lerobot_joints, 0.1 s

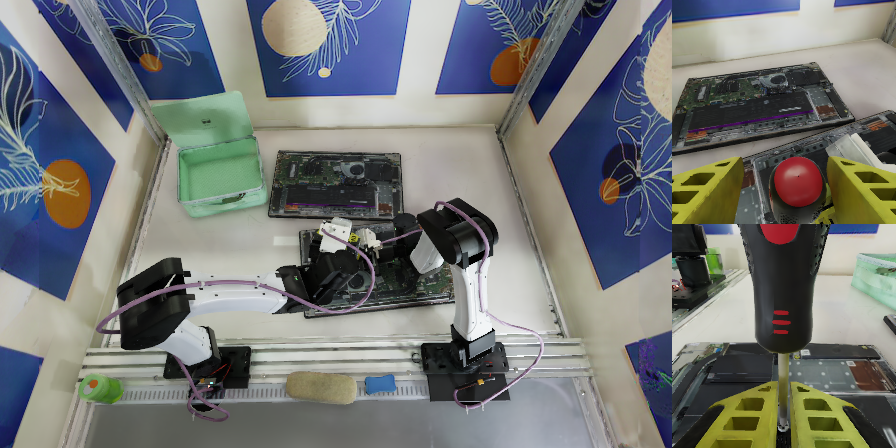R joints 25 121 32 67 -69 -21, 250 -21 57, -8 99 -13, 100 8 0, 5. L joints -70 88 47 8 -50 -25, 258 -14 177, 91 -23 -36, -26 -97 -2, 51. Camera -164 -9 951, 50 0 -86, -2 -100 -1
{"right_j1.pos": 24.5, "right_j2.pos": 121.3, "right_j3.pos": 31.7, "right_j4.pos": 67.4, "right_j5.pos": -68.9, "right_j6.pos": -20.6, "right_grip.pos": 5, "left_j1.pos": -69.8, "left_j2.pos": 88.2, "left_j3.pos": 46.8, "left_j4.pos": 8.4, "left_j5.pos": -50.3, "left_j6.pos": -24.8, "left_grip.pos": 55}

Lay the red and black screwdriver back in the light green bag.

{"right_j1.pos": 24.4, "right_j2.pos": 121.0, "right_j3.pos": 31.3, "right_j4.pos": 66.4, "right_j5.pos": -68.5, "right_j6.pos": -20.7, "right_grip.pos": 2, "left_j1.pos": -69.7, "left_j2.pos": 88.2, "left_j3.pos": 46.5, "left_j4.pos": 8.2, "left_j5.pos": -48.8, "left_j6.pos": -24.1, "left_grip.pos": 54}
